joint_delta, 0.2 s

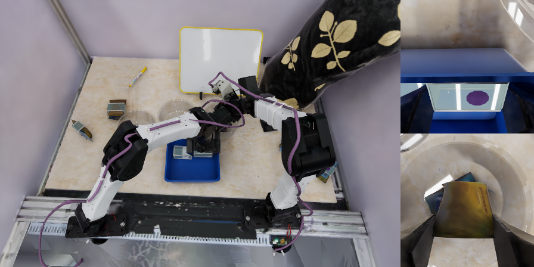R joints 11 99 63 -18 -25 -31, 390 -171 77, 43 52 -74, 77 -64 -1, 68. L joints -57 132 108 -59 -11 -53, 254 -74 29, 22 0 -98, -5 -100 -1, 74. Camera -123 -47 864, 49 -2 -87, -5 -100 0

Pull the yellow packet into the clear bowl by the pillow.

R500500500500500500497 L504490490506486500459
